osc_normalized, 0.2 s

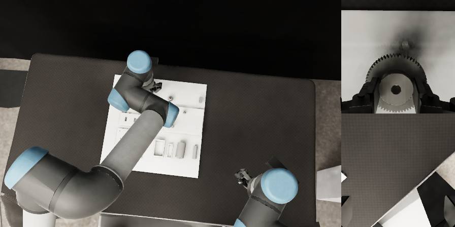R 323 -254 316, -2 -1 -100, -67 -75 2, 85. L 677 137 65, 0 0 -100, 2 -100 0, 31. Camera 246 -26 1381, 26 4 -97, 13 -99 0

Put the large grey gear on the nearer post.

[0.000, 0.000, 0.000, 0.000, 0.000, 0.000, -1.00, -0.003, 0.000, -0.013, 0.000, 0.000, 0.000, 1.00]
